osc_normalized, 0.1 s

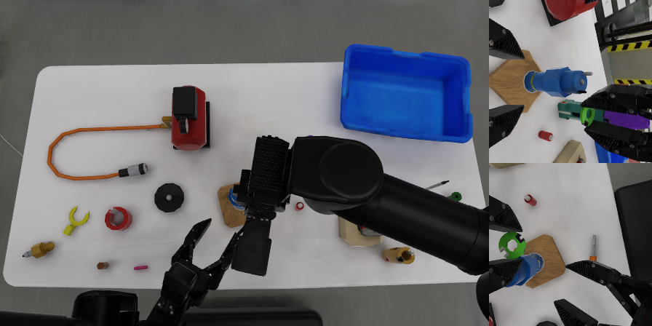R 406 -23 181, 1 3 -100, 18 98 3, 34. L 356 55 112, 76 -42 -50, -48 -87 0, 57. Camera 302 -1 849, 27 1 -96, 0 -100 -1

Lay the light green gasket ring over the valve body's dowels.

[0.033, 0.057, 0.017, -0.006, 0.005, 0.006, 0.55, 0.000, 0.000, 0.000, 0.000, 0.000, 0.000, -0.12]
